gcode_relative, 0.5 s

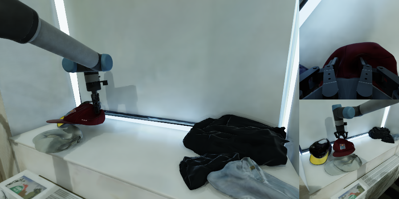R 780 97 115, -3 -7 -100, -87 -50 6, 41. Camera 49 -434 341, 94 28 -21, 28 -96 -5

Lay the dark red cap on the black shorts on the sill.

G91 G1 X-18.1 Y-126.7 Z47.4 A-1.7 B-1.6 C-2.7 S1.2
